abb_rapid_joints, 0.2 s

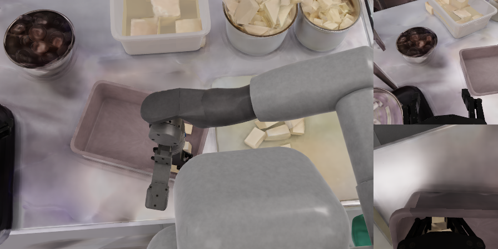R joints 95 -5 -117 -84 12 8 62, 312 93 30, 0 0 -100, 22 97 0, 22. L joints 24 43 -57 -118 -15 58 -71, 360 439 233, 76 -31 -57, -37 -93 1, 72. Camera -32 81 1051, 40 -2 -92, -6 -100 0
T_ROB_R: MoveAbsJ [94.7,-4.8,-117.4,-83.7,11.6,8.4,61.8], vmax, fine, tool0;
T_ROB_R: g_MoveTo 21.7;
T_ROB_L: MoveAbsJ [23.7,42.8,-57.1,-117.8,-15.0,58.3,-70.6], vmax, fine, tool0;
T_ROB_L: g_MoveTo 72.4;

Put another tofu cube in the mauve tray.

T_ROB_R: MoveAbsJ [93.8,-5.1,-117.9,-83.2,11.2,8.6,61.3], vmax, fine, tool0;
T_ROB_R: g_MoveTo 20.4;
